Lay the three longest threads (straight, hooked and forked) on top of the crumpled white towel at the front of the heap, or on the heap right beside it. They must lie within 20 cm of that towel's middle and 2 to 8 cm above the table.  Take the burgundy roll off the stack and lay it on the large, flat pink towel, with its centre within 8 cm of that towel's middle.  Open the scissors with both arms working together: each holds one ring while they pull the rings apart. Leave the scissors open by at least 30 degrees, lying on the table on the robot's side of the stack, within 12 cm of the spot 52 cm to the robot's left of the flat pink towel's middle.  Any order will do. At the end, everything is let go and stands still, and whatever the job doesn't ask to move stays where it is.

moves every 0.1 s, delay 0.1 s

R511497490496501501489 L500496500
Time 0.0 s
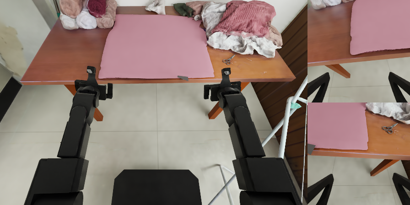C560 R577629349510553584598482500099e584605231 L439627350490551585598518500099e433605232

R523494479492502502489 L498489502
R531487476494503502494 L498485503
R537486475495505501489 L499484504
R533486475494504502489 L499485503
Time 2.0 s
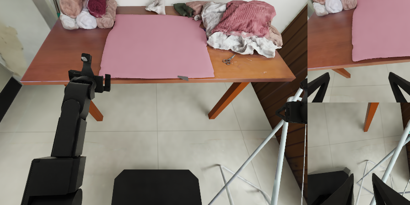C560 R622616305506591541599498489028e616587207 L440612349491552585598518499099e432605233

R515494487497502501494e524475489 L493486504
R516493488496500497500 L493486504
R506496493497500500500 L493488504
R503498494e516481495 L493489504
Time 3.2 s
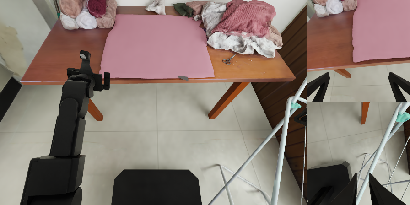C560 R632613298506594534599499485019e630570202 L440609349491552585598518499099e432605234

R497499500 L494493503
R498500499 L498497501
hold
hold
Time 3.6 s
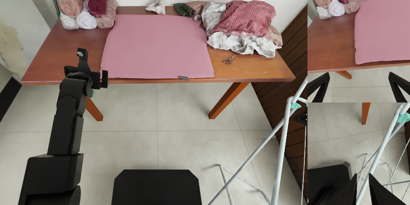C560 R631612297505594534599500485019e630570203 L439607350491551586598518500099e431604235

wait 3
B505500500
B510500500
B515500500
B519499500
B520499500
B520499500
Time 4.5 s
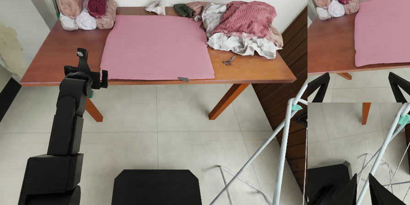C560 R627609301505594534599500485019e625566205 L435604355491551586598518499099e426601239

B520499499
B520499499
B520499499
B520499500
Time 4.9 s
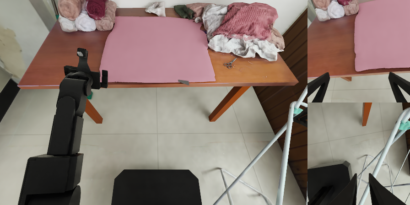C559 R630610301505594534599500486019e630567206 L438604353490551586598518501099e431602238

B520499500
B521499500
B521499499
B521499499
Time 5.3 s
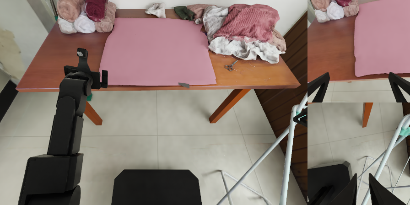C560 R627611301505594534599500486019e627568205 L435606353490551586598518500099e427603237

B521499500
B520499500
B520498499
B520498499
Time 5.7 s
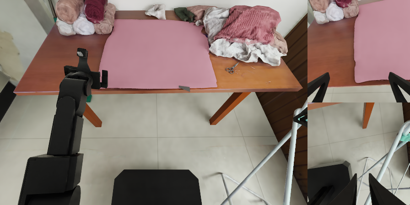C560 R629614300505594534599500486019e629572205 L437609352490551586598518500099e429606237

B520498499
B520498499
B520499500
B520499500
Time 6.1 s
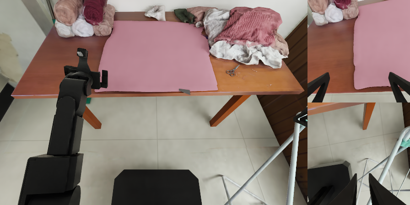C559 R628613298505594534599500486019e628571203 L435608350490551586598518501099e428605234

B520499499
B521499499
B521499500
B521498500
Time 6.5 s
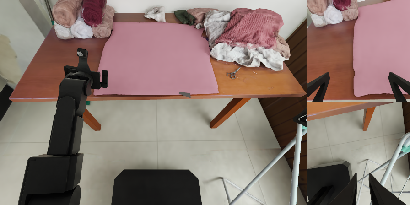C559 R629613301505594534599500485019e628570206 L437608354491551586598518500099e429605239

B521498499
B520498499
B520498499
B520499500
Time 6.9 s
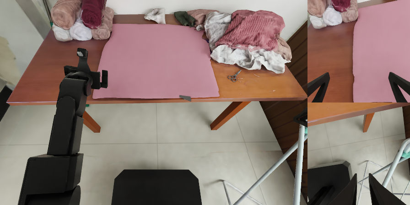C560 R627615299505594534599500486019e627572204 L435609351490551586598518501099e428606235

B520499500
B520499499
B520499499
B520498499
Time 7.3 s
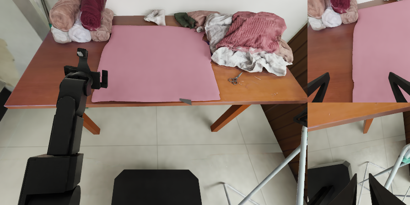C560 R632615296505594534599500485019e631572201 L440610349491551586598518500099e432607233

B520498500
B521498500
B521498499
B521499499
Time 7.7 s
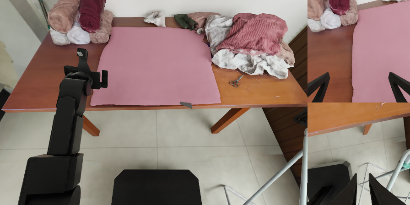C560 R624611301505594534599500486019e624568206 L432606354490551586598518500099e425603238

B521499499
B520499500
B520499500
B520498499
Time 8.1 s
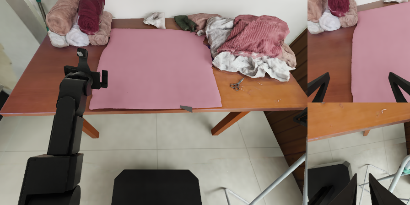C559 R627616301505594534599500486019e627573206 L435610353490551586598518500099e427607238

B520498499
B520498499
B520498500
B521499500
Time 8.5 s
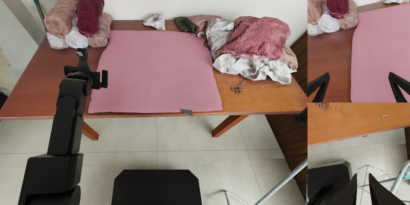C560 R630614299505594534599500485019e629572204 L438609352491551586598518500099e430606237

B521499499
B521499499
B520499500
B520498499
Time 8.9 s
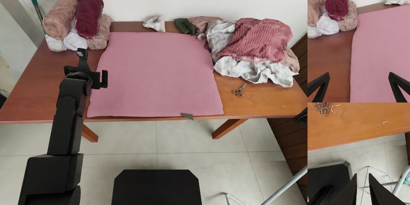C560 R628613298505594534599500486019e628570203 L436608350490551586598518501099e429605234

B520498499
B520498499
B520498500
B521499500
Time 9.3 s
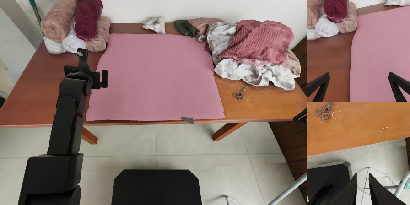C560 R629612297505594534599500485019e628569202 L437606350491551586598518500099e428604235

B521499499
B521499499
B520499500
B520498500
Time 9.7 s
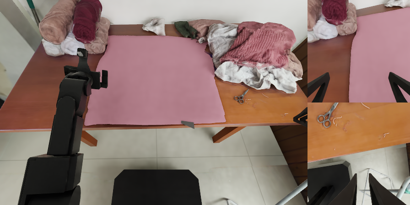C560 R630613297504594534599500487019e630571202 L437608348489551586598518501099e431605232

B520498499
B520498499
B520498499
B520499500
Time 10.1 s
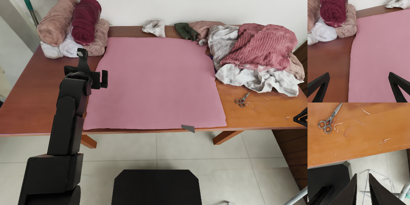C561 R628612300505594534599500486019e628569205 L436607351490551586598518501099e429604236

B520499500
B521499499
B521498499
B521498499
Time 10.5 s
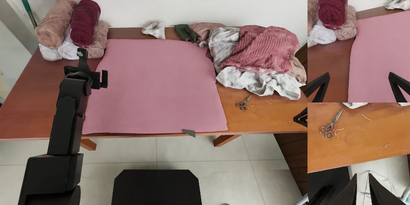C559 R626614294505594534599500485019e625571199 L434609347491551586598518500099e426606232

B521498500
B520498500
B520499499
B520499499
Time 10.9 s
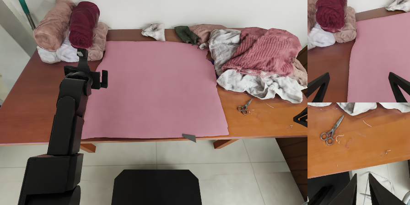C560 R629614296505594534599500485019e628571201 L437609349491551586598518500099e429606234

B515499500
B510499500
B506499500
hold
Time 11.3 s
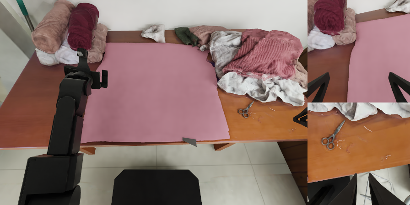C560 R628612298505594534599500485019e627569203 L436606351490551586598518500099e428604235

hold
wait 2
R503504507497493499500
R505509514495485498500
R513513517493484497500
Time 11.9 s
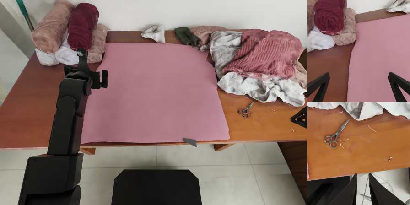C560 R626613299501594533600500495019e628568205 L436606351490551586598518500099e428604235

R517513516493486497500e522471531
R515517514493486498500e519473531
R516517512492485496500
R515516515493486498500
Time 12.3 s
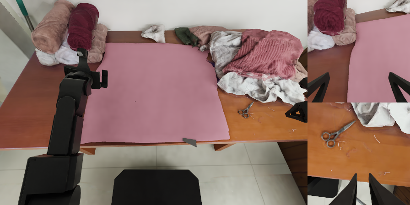C560 R629618307496597525597498524019e636559218 L436606351490551586598518500099e428604235

R515516514493485498500
R519515514493486497500
R520515514493487496500
R517515515493487496500
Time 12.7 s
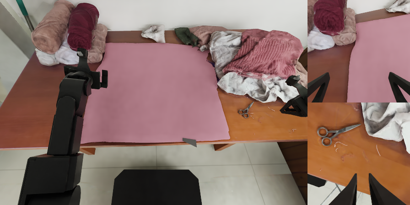C560 R631622313493598517589498546019e637557230 L436606351490551586598518500099e428604235

R515516514493487497500
R511518515493487499500
R510519512492488499500
R509513507494494499500
